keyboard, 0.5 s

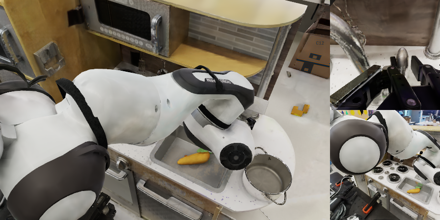R 218 683 588, 20 51 83, 94 14 -31, 27. Camera 832, 0 76 65, 100 0 0

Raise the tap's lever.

-
